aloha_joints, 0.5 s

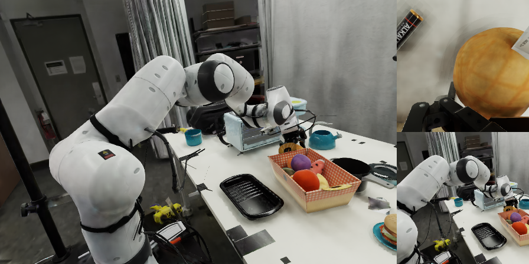R joints 19 58 -10 -72 -4 144 108, 792 149 31, 26 -11 -96, 96 3 26, 87. Camera 35 -414 521, 41 85 -33, 86 -48 -17
[0.340, 1.011, -0.178, -1.260, -0.061, 2.508, 1.880, 1.00]

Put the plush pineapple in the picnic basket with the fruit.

[0.326, 1.010, -0.162, -1.263, -0.058, 2.522, 1.863, 1.00]
